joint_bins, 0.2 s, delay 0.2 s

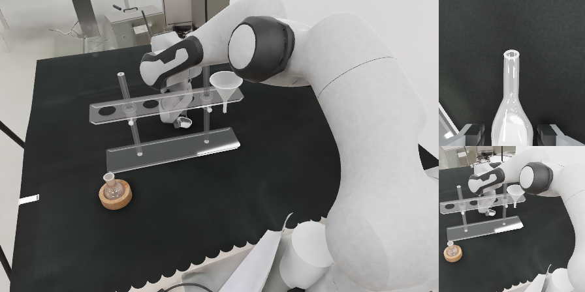R joints -1 67 21 -65 -20 111 10, 675 149 19, -29 -4 -96, 79 -57 -21, 46. Camera -79 302 657, 66 -26 -71, -34 -94 3

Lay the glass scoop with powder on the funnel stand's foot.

128 128 128 128 128 128 128 149
